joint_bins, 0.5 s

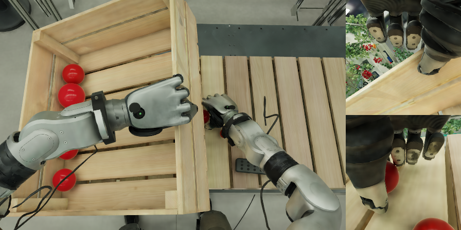R joints -34 -42 51 25 -16 -1 -3, 332 -161 291, -7 26 -96, -98 -20 2, 57, tips -11 -69 137, -13 -146 138, 3 -89 86, 15 -87 85, 32 -94 83. L joints -88 53 -65 -7 38 -25 3, 287 -74 553, 36 -45 -82, -13 -89 44, 7, tips 2 90 129, 0 111 132, 9 87 86, 22 90 85, 38 96 78. Camera 138 -24 986, 29 -7 -95, -15 -99 3

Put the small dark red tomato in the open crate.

129 128 128 125 128 130 127 80 131 119 127 131 141 129 128 128 128 128 128 128 128 128 128 128 128 128 128 128 128 128 0 128 128 128 128 128 128 128 128 128 128 128 128 128 128 128
